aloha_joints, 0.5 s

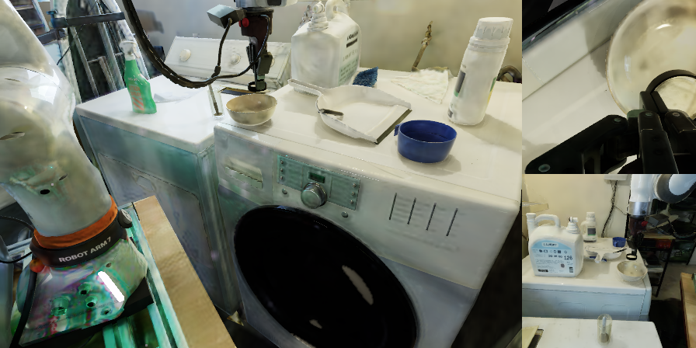R joints -7 -9 27 -133 5 124 29, 451 177 111, -3 0 -100, 22 98 0, 3. Camera 87 -485 347, 38 74 -56, 86 -50 -7
[-0.120, -0.161, 0.473, -2.318, 0.094, 2.166, 0.502, 0.03]

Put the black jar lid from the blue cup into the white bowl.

[-0.100, -0.099, 0.531, -2.419, 0.055, 2.352, 0.627, 0.00]
